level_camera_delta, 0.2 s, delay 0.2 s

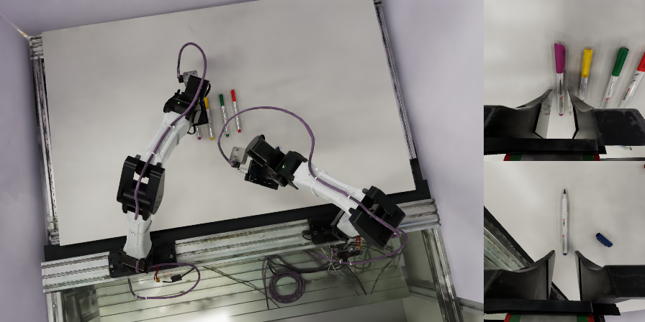R 80 1333 191, -32 94 8, 25 0 97, 35. L -144 1373 375, -4 94 35, 98 -3 18, 31. Camera 1390, 0 99 17, 100 0 0

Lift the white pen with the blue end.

R500500500500500500501 L498452501508500499501
